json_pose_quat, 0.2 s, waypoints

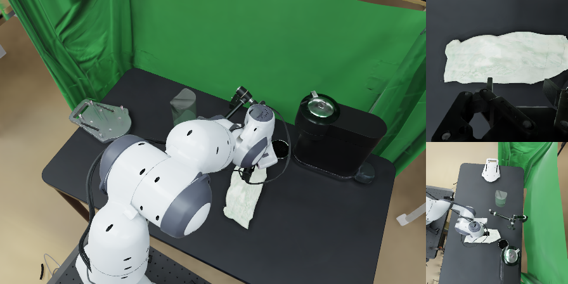R 545 -88 135, 1 0 -100, 99 13 1, 72. Camera -11 -251 1203, 47 27 -84, 50 -87 0
{"arm": {"position": [0.545, -0.088, 0.135], "rotation": [0.003, 0.659, 0.752, 0.002], "gripper": 0.072}}

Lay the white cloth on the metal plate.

{"arm": {"position": [0.547, -0.089, 0.084], "rotation": [0.000, 0.659, 0.753, 0.002], "gripper": 0.032}}
